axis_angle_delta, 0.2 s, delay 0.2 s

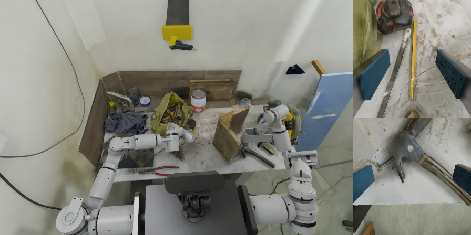R 403 -423 92, -2 1 -100, -2 -100 0, 94. L 535 -46 79, 44 -32 -84, -63 -78 -4, 56. Camera -103 48 1203, 56 -2 -83, -7 -100 -2

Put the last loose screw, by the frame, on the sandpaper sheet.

left position: -0.7 -9.7 -3.0; rotation: -0.69 -0.57 -0.44 14.9; gripper: 5.5
